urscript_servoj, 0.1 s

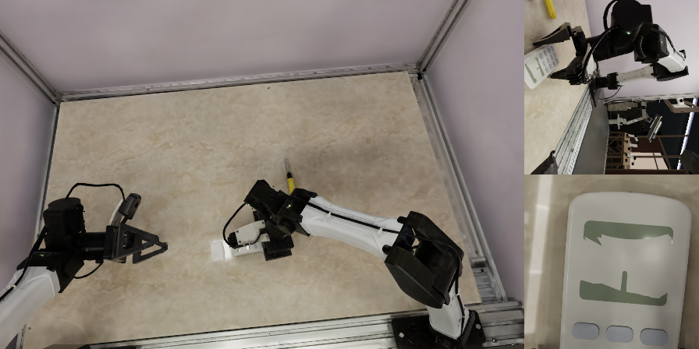R joints 51 123 88 -43 -15 -47, 246 -21 15, -8 32 -94, 99 17 -2, 74. L joints -6 80 33 -2 84 -39, 226 205 174, -4 -100 -8, -7 -8 99, 85. Camera 53 -12 896, 39 -2 -92, -9 -100 -2
servoj([0.8918, 2.1508, 1.5360, -0.7450, -0.2606, -0.8139]) # right
rq_move(47) # right
servoj([-0.1038, 1.3881, 0.5830, -0.0293, 1.4715, -0.6730]) # left
rq_move(14) # left

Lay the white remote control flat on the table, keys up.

servoj([0.8931, 2.1484, 1.5603, -0.7545, -0.2499, -0.8134]) # right
rq_move(39) # right
rq_move(15) # left
